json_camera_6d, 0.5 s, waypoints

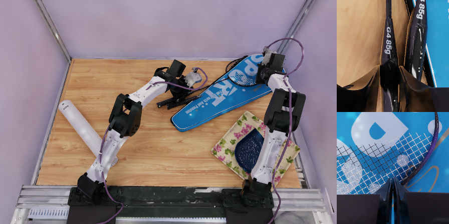R 469 -174 1180, 9 -28 95, 99 8 -7, 0. L 71 -83 1156, 52 16 84, 41 81 -41, 25. Camera 982, 1 -50 -86
{"right": {"position": [0.469, -0.174, 1.180], "rotation": [0.055, -0.955, -0.291, 0.994, 0.080, -0.073], "gripper": 0.000}, "left": {"position": [0.071, -0.083, 1.156], "rotation": [0.748, -0.556, -0.362, 0.406, 0.815, -0.413], "gripper": 0.025}}

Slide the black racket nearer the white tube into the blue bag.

{"right": {"position": [0.457, -0.159, 1.187], "rotation": [0.067, -0.971, -0.230, 0.996, 0.078, -0.039], "gripper": 0.000}, "left": {"position": [0.041, -0.080, 1.150], "rotation": [0.800, -0.448, -0.400, 0.276, 0.866, -0.417], "gripper": 0.000}}
